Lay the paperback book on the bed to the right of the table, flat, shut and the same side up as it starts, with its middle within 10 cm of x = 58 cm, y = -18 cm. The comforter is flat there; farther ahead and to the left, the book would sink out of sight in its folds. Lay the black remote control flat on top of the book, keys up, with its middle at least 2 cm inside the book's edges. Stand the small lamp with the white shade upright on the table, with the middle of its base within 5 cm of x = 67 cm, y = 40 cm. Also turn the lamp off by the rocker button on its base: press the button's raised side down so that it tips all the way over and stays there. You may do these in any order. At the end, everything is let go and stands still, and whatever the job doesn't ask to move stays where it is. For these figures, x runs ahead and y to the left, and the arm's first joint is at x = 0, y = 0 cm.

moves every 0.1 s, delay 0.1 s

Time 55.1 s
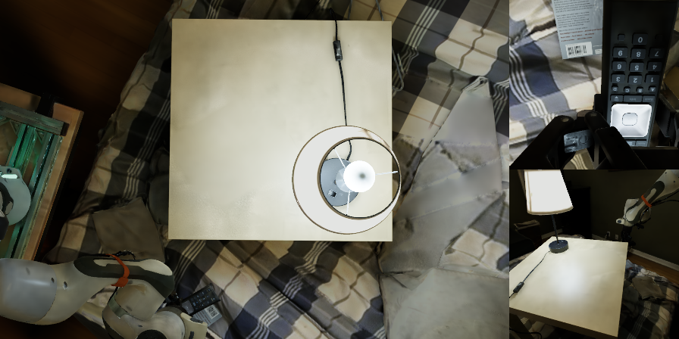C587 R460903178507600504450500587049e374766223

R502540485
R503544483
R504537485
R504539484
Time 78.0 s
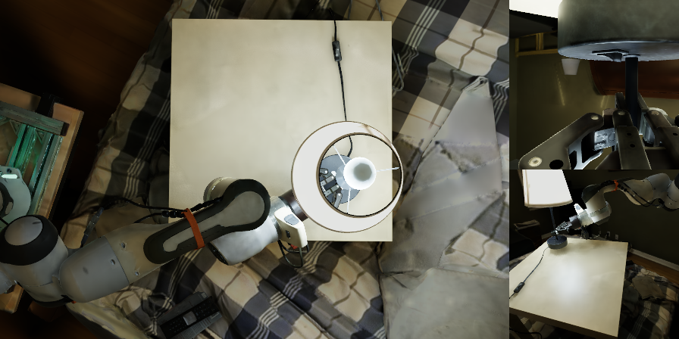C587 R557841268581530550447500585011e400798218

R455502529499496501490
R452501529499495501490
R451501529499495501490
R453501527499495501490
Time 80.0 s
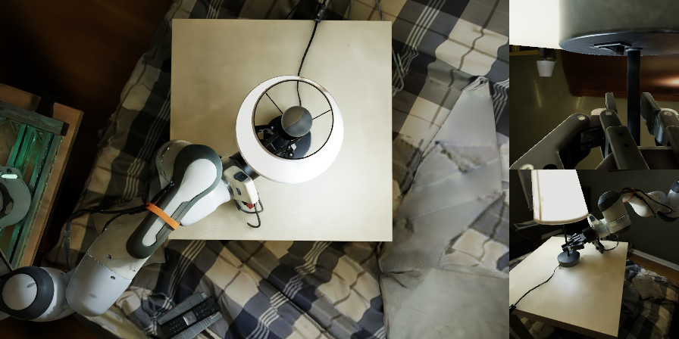C587 R529848292577530556441500581033e396814200

R485508502499498501517
R485508503499498501509
R487508503
R491505504
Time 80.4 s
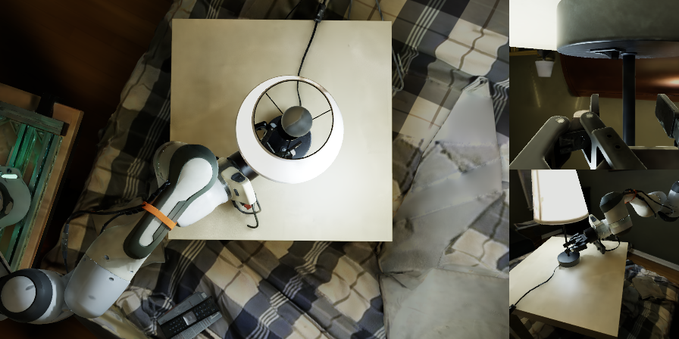C587 R527849292577530557441499580055e395814199

R496502503
hold
R502498500
R502498499
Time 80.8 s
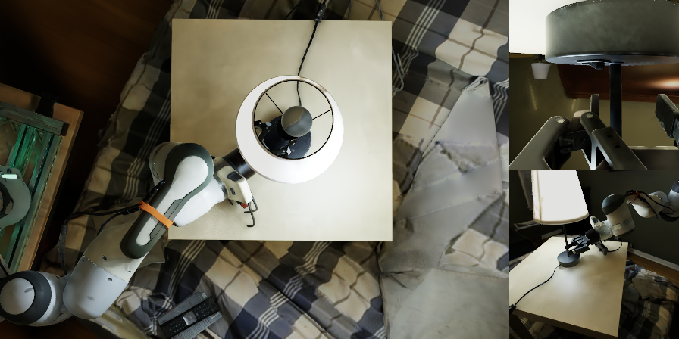C587 R525850293576531558439499580055e395814198

R502499499
R490498491
R478497482
R469496476
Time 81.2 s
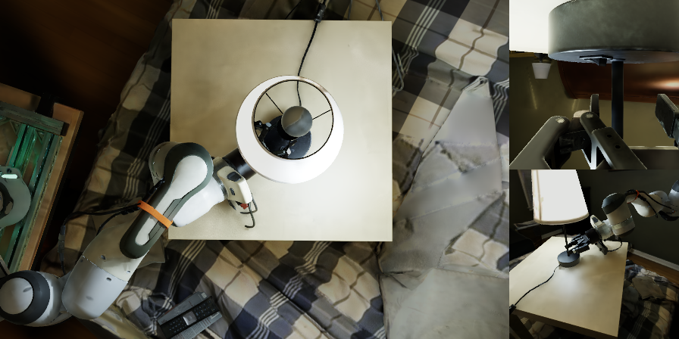C587 R524850292576531557440500580055e394813197

R470494478
R470491481
R473491485
R476490489
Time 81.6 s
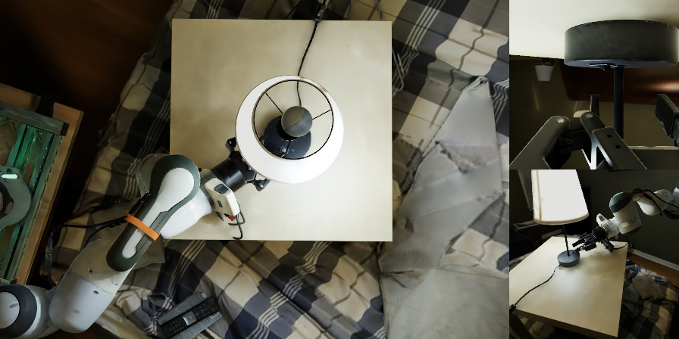C587 R517851285576532557440500580055e388812191

R479490491e482494485
R482489493e484493488
R485489494
R487491495
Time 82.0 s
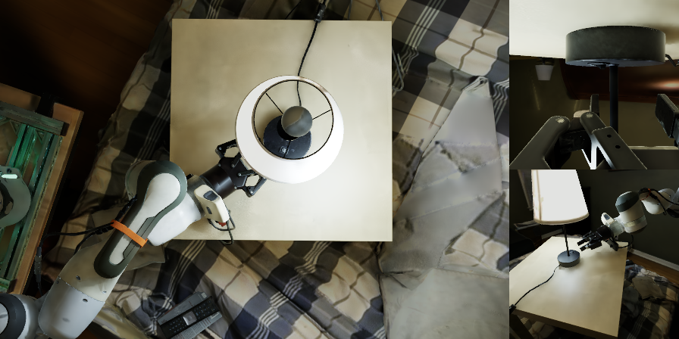C587 R512850281576532557440499580055e383812186

R489492494
R491491494
R491490494
R494488496
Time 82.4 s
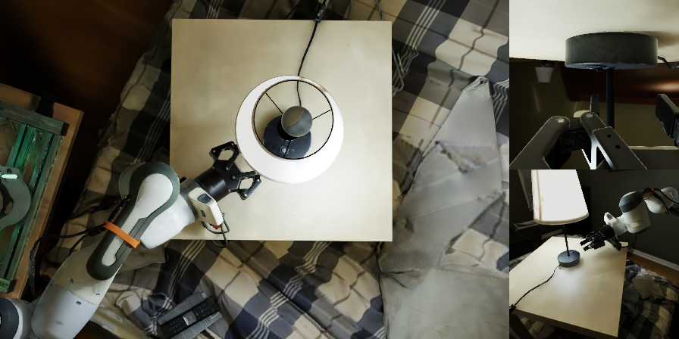C587 R508851280575533557440499580055e380810185

R496487498
R498486500
R499486501
R500486501
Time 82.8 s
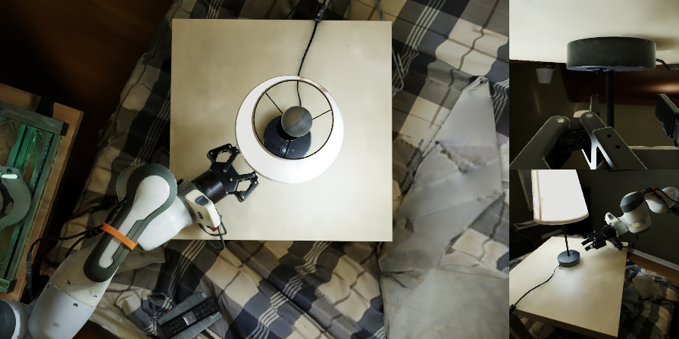C587 R507851279575533557440500580055e379810184

R500488501
R500492500
R500497500
hold
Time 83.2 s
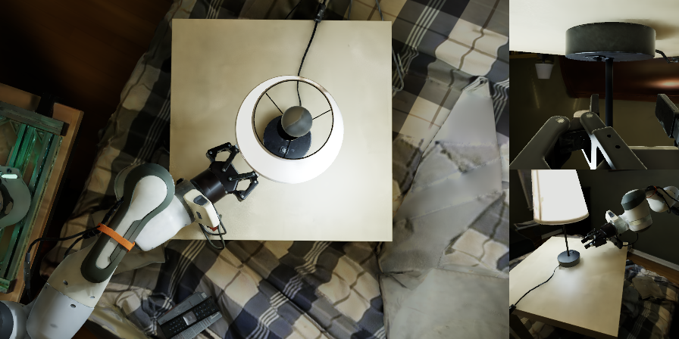C587 R507847279576531557440500580055e379810184

hold
hold
hold
hold
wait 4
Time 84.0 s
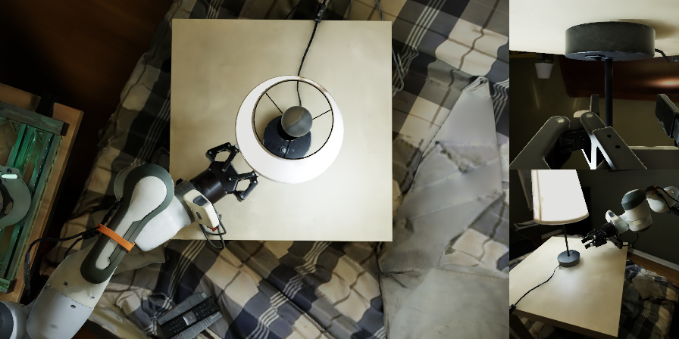C587 R507847279576531557440500580055e378810183

hold
hold
hold
hold
hold
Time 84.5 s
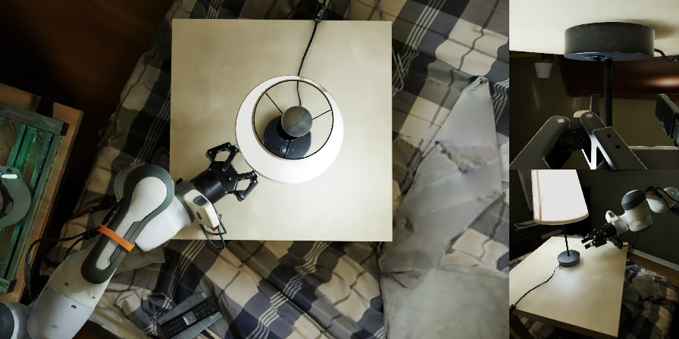C587 R507848279576531558440499580055e378811183

done
